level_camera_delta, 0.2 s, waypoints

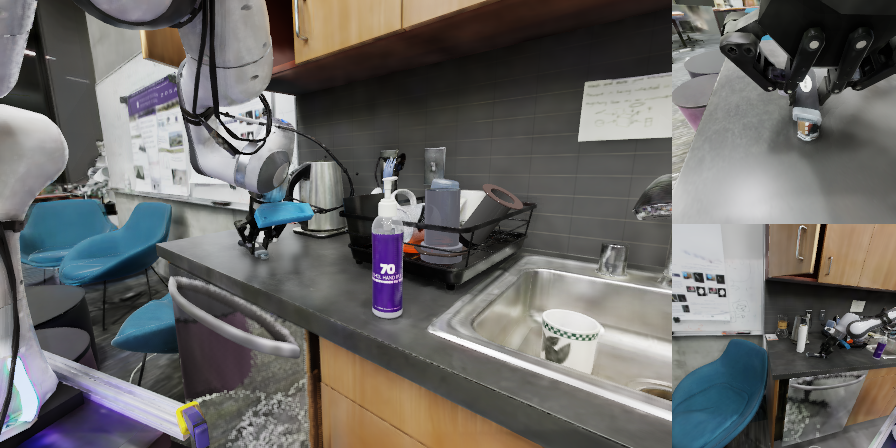R -210 221 828, -26 90 35, 81 0 59, 34. Camera 240, -1 19 98, 100 3 0

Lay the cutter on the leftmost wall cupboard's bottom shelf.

R500495500500499500467
